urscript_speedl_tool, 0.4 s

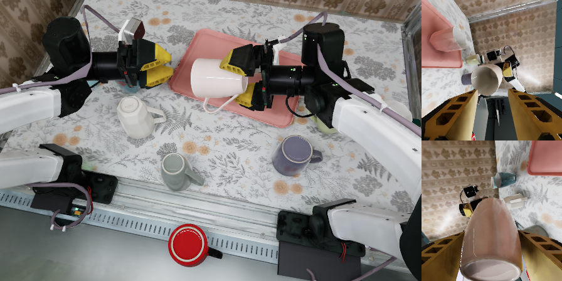R 38 474 352, -93 27 23, 25 96 -13, 74. L -92 464 381, 100 4 6, 5 -99 -14, 45. Camera 701, 0 91 41, 100 0 0

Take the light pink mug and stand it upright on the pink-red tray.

speedl(in_tool([-0.002, -0.035, 0.010, 0.24, -0.02, 0.05]), a=5) # right
rq_move(164) # right
speedl(in_tool([-0.009, 0.001, 0.022, -0.02, -0.02, 0.03]), a=5) # left
rq_move(130) # left
